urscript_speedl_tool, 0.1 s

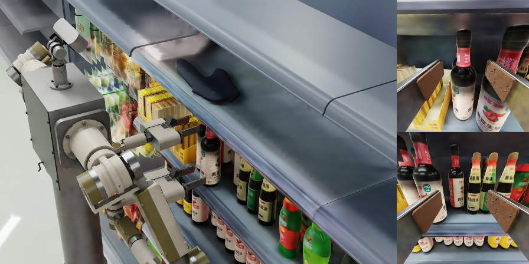R -6 1201 1666, 87 -1 49, 49 0 -87, 68. L -26 1124 1870, 86 0 51, 51 0 -86, 66. Camera 1343, 0 53 85, 100 0 0

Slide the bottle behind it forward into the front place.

halt
